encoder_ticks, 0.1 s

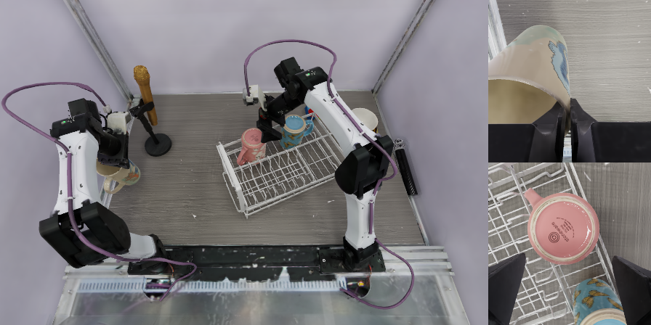R joints 25 121 125 -71 -37 -57, 386 -32 206, 1 68 -74, 100 0 2, 89. L joints 21 82 80 -68 7 22, 266 401 193, 35 1 -94, -3 -100 -2, 6. Camera -113 16 856, 49 2 -87, -1 -100 -2
2337,3422,3465,1238,1629,1396,89,2290,2984,2962,1270,2124,2301,6

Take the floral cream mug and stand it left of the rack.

2340,3443,3471,1210,1655,1388,89,2309,3014,2962,1246,2090,2265,0
